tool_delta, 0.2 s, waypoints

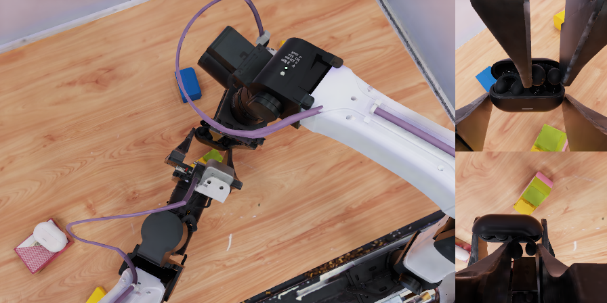R -2 599 191, -23 96 18, 90 28 -33, 26. L -29 626 186, 38 0 92, 89 28 -37, 68. Camera 755, 0 96 26, 100 0 0

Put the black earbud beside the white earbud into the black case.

R500500511499497499496 L500500500500500500487
